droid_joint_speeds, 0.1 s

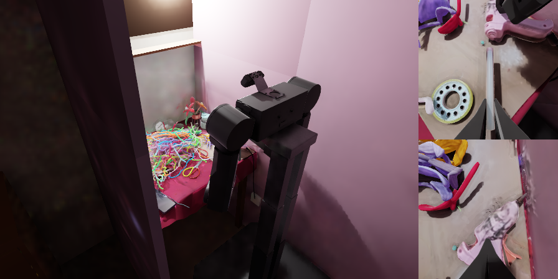R joints -2 6 -3 -94 -5 -1 66, 415 -257 41, 51 -4 -86, -6 -100 0, 0. L joints 7 1 -56 86 4 12 -47, 320 -140 31, 51 -47 -73, -69 -72 -2, 9. Camera -491 696 944, 63 -53 -56, -64 -77 0

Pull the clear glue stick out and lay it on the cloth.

[0.00, 0.00, 0.00, 0.00, 0.00, 0.00, 0.00, 1.00, -0.09, -0.15, -0.03, 0.61, -0.11, 0.06, -0.48, 1.00]
